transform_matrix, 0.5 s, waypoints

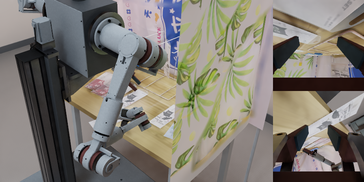R 124 -71 51, 25 70 -67, -76 57 31, 43. L 427 125 16, 35 -66 -66, 84 54 -9, 78. Camera -716 -1126 1104, 56 62 -55, 74 -67 0
right matrix: -0.596 -0.763 0.250 0.124 -0.435 0.569 0.698 -0.071 -0.675 0.307 -0.671 0.051; gripper: 0.043
left matrix: -0.414 0.838 0.355 0.427 0.522 0.538 -0.662 0.125 -0.746 -0.089 -0.660 0.016; gripper: 0.078

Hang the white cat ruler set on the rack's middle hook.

right matrix: -0.830 -0.369 0.419 0.026 0.121 0.614 0.780 -0.072 -0.545 0.698 -0.464 0.055; gripper: 0.044
